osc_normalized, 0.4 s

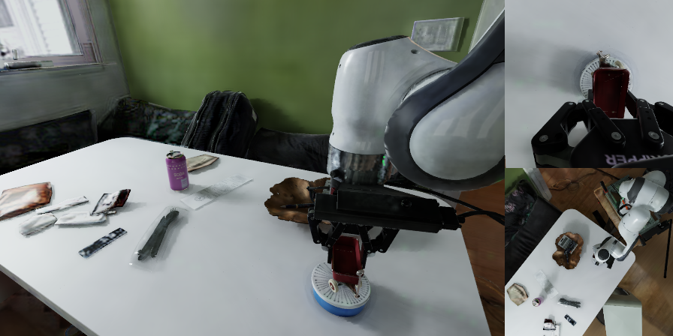R 420 231 87, -1 -2 -100, 82 57 -2, 50. Camera 253 569 431, 71 -57 -43, -64 -77 -3

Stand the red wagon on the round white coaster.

[-0.005, -0.001, -0.029, 0.002, -0.002, 0.004, 0.78]
